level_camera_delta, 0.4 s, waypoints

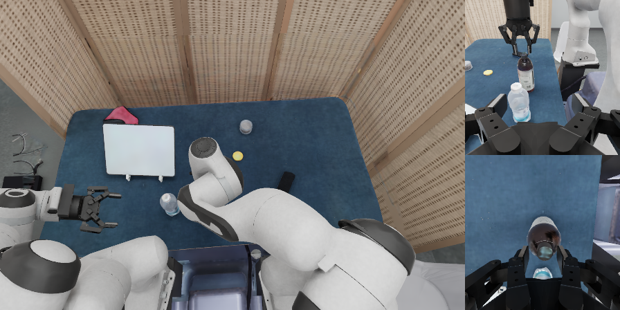R -62 949 343, -1 100 0, 6 0 -100, 38. L -353 889 255, 91 42 6, 7 0 -100, 85. Camera 1149, 2 89 46, 100 -2 0

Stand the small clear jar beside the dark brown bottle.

R515471534500500499546 L500500500500500500500
